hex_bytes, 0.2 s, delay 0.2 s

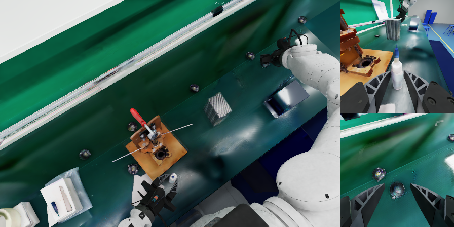R 450 928 595, -8 82 57, 99 0 14, 60. L 7 927 63, 54 50 68, 79 0 -62, 39. Camera 975, 0 94 33, 100 0 0

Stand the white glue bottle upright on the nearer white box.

8008008008008008005488097FB8007FC7FA7FCD8F
